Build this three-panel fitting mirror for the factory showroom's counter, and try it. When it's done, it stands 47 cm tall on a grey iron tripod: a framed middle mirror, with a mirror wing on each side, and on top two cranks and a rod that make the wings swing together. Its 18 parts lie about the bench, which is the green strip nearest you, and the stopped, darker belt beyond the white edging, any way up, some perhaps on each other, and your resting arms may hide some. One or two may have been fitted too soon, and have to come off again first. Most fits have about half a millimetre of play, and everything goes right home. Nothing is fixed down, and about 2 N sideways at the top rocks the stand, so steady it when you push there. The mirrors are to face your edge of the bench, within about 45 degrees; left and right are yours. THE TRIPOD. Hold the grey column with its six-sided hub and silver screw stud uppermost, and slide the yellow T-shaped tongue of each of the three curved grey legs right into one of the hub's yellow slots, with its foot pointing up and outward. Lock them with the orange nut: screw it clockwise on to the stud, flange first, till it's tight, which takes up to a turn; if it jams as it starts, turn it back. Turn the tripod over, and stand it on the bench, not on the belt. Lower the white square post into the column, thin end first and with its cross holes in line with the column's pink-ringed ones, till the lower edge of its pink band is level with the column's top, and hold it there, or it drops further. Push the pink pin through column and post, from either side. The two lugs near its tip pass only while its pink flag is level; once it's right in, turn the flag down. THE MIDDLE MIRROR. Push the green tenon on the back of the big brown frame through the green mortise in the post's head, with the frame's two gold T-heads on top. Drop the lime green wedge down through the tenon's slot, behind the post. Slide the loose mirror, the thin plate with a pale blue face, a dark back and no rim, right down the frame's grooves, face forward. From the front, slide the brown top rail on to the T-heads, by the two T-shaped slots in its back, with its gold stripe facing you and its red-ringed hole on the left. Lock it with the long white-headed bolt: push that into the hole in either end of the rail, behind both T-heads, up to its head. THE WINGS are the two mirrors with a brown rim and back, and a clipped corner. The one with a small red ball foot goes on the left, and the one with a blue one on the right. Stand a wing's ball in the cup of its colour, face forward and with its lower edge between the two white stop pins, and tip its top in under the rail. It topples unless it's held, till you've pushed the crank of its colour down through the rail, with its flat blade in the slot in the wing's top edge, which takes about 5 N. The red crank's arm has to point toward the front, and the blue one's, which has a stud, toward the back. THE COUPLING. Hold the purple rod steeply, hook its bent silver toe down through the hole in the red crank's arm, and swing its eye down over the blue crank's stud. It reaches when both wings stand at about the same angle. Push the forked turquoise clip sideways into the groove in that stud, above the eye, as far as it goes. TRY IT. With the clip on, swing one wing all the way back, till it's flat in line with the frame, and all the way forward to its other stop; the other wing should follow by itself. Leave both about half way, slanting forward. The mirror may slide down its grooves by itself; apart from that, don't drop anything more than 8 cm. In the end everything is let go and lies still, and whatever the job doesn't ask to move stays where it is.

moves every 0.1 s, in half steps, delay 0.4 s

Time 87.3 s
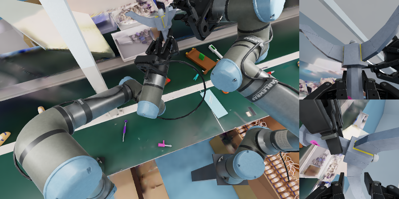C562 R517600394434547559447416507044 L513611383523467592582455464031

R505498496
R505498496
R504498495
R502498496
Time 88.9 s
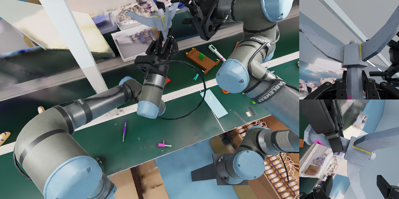C562 R519599392434547558447416507088 L513611383523467592582455464031

R588542535494506499500
R527512510
hold
hold
hold
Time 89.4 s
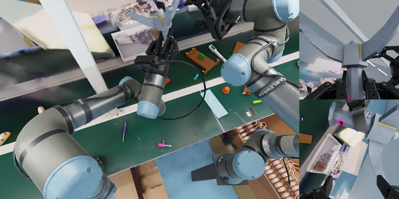C562 R536607400437550559446417513088 L513611383523467592582455464031

R507518510494504499500
R527574540480516497500
R561656580461534494500
R602738609442554492500
R580674576458540493500
R612706569451550494500
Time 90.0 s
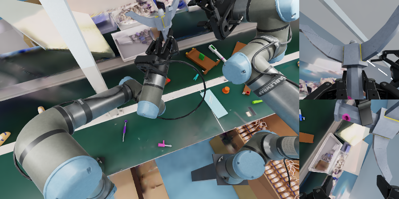C562 R537610402438552559446417517088 L513611383523467592582455464031

R653752557441564494500
R641728551446558494500
R659732518445562493500
R687748485442572492500
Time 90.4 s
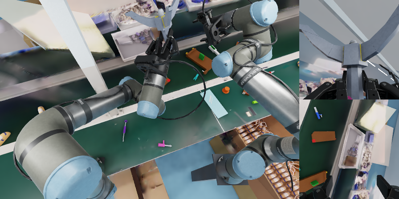C562 R551643416456570555452429552088 L513611383523467592582455464031

R669724484448566493500
R659700453452562493500
R657690427452562493500
R644670432457556492500
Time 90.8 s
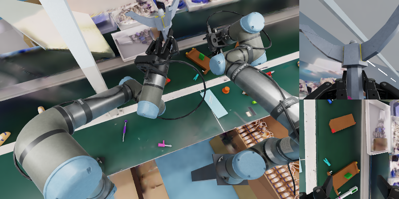C562 R583691423480591538482459589088 L513611383523467592582455464031

R615632426465546493500
R590604430471538494500
R592606426472540493500
R538546465488518497500
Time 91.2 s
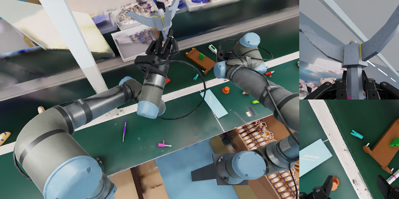C562 R612727412495599514519488597088 L513611383523467592582455464031

R509512489
hold
hold
hold
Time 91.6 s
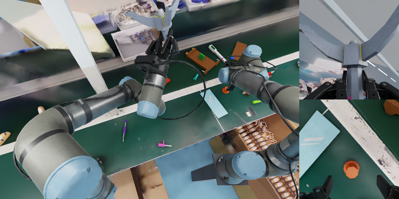C562 R625741402500600500537500593088 L513611383523467592582455464031

R502512499499490498465
R502524499499480496465
R502530499498476494466
R500530500499486496482
R500530500
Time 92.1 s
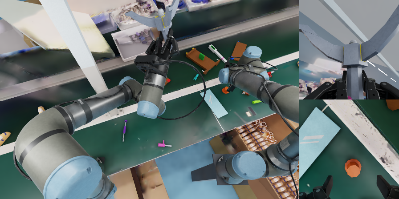C562 R625741401500600500536500593087 L513611383523467592582455464031

R500530500
R500528500
R500524500
R500522500
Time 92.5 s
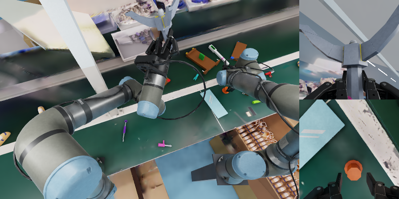C562 R625747401502600499526500596053 L513611383523467592582455464031

R500512500500500500460
R500506500500500500460
R500502500500500500460
R500502500500500500465
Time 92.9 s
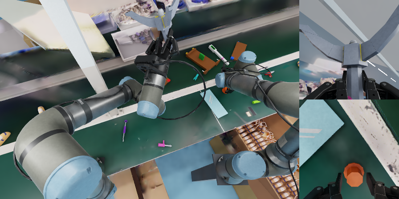C562 R625751401502600499526500596053 L513611383523467592582455464031

R500502500500500500468
R502502499500500500468
R502500499500500500468
hold
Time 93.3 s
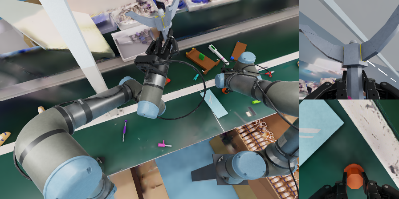C562 R625752402502600499526500596032 L513611383523467592582455464031

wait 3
R502490499
R502478499
R500466500
R500462503
R501462502
R501476502
R500488500
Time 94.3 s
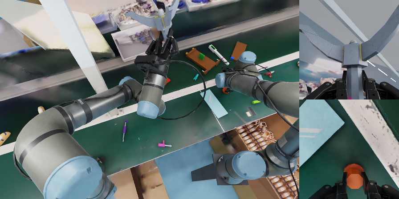C562 R625749401502600499526500596032 L513611383523467592582455464031

hold
hold
hold
L505506504501500502490
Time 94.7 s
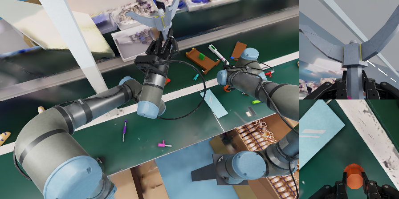C562 R625745401502600499526500596032 L513611383523467592582455464031

L524526512506500508490
L550556525513500518490
L575592535520500527490
L586622536526498533490
L588650530529496536490
L585668518532494536490
L572678504532492536490
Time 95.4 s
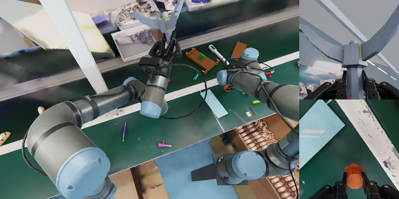C562 R625744401502600499526500596032 L519619386525463589585465461031

L559676492532492534490
L541660482526492528490
L526628478521494522490
L513584483514496512490
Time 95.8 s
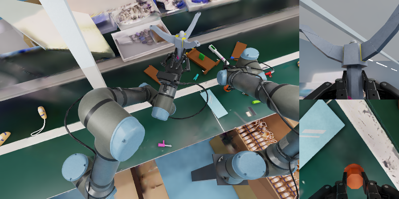C562 R625744401502600499526500596032 L534647390532453582592493460031

L505538494508498507490
L502512499
hold
hold
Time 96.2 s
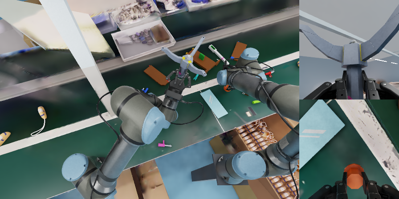C562 R625744401502600499526500596032 L540671387536446576593512465031

hold
R500500500499454498490
R500500500497408500490
R500500500497372500490
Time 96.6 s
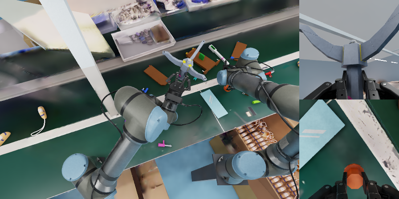C562 R625744401502600499526500596032 L540672386536446576593513465031

R501500502496370501490
R501500502496370501490
R498500501496370501490
R498500501497372502490
R499500498497372502490
